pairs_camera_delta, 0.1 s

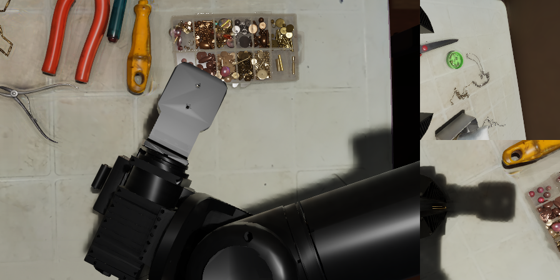R -69 53 709, -9 -2 100, 90 42 9, 10. L -390 -165 538, 16 -79 59, 96 27 10, 94. Camera 727, 9 1 -100

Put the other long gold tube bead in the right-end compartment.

R: position x=+0 y=+0 z=+2 rotation rx=-0.1 ry=+0.2 rz=+0.0 grip=-2
